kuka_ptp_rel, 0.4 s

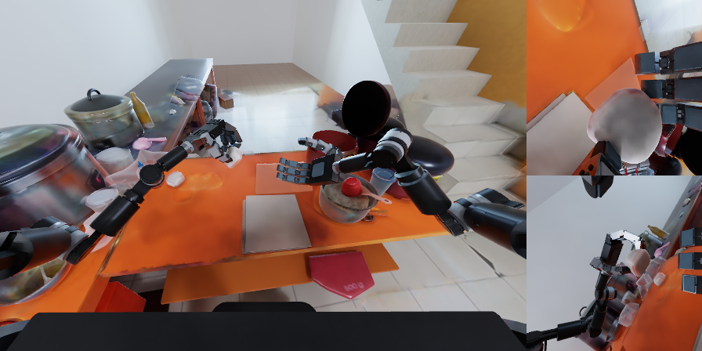R joints -44 45 61 -108 46 84 146, 610 -116 301, 4 87 50, 3 -50 87, 114, tips -109 -41 144, -160 -172 132, -134 -193 131, -109 -214 122. L joints -118 -47 -72 89 -93 -11 -146, 657 133 260, -7 -43 -90, 100 -5 -6, 40, tips -106 58 137, -121 126 124, -89 138 133, -56 143 123. Torso joints 16. Base. Camera 37 1 686, 75 0 -66, 0 -100 0

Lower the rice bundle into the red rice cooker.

R: GRIP(113.6)
L: PTP_REL {A1 3.27, A2 -19.37, A3 -2.29, A4 0.86, A5 14.36, A6 9.86, A7 -8.14}
L: GRIP(37.8)
